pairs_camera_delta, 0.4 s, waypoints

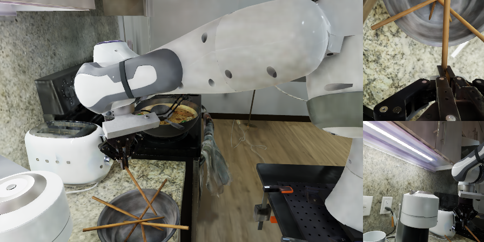R -171 130 667, -1 92 40, -85 21 -48, 7. Camera 491, 0 -91 -41

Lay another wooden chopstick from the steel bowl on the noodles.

position x=+36 y=-92 z=+67 rotation rx=+1.3 ry=+27.8 rz=+9.3 grip=-6
